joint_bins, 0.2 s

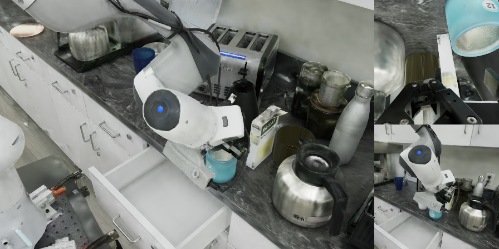R joints 35 2 -60 -140 87 153 -109, 530 -204 336, 67 16 -72, -14 99 9, 60. Camera 88 -651 925, 43 63 -65, 83 -56 0

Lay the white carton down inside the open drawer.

127 134 128 132 133 123 123 174
